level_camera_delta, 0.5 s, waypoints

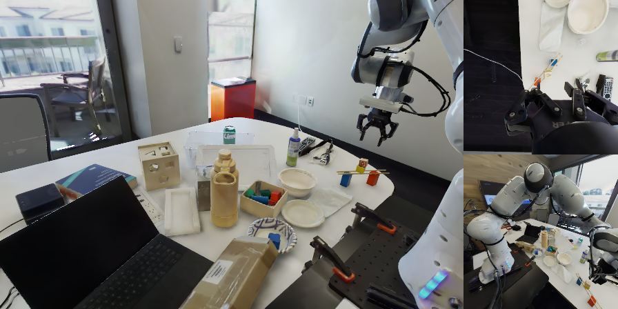R 567 433 944, -10 99 -9, -69 0 72, 64. Camera 632, 1 47 88, 100 -3 0

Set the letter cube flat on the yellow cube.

R499496496499500500501
